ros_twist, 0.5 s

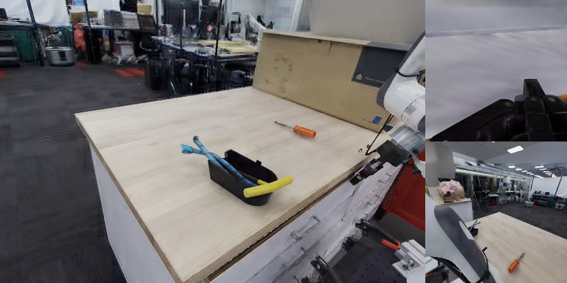R 303 -230 -61, 33 36 -87, -13 93 33, 0. Camera 104 560 393, 68 -55 -48, -59 -80 8

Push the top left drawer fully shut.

twist: {linear: {x: -0.038, y: -0.002, z: 0.195}, angular: {x: 0.00, y: 0.01, z: 0.00}}
gripper: {position: 0.053}
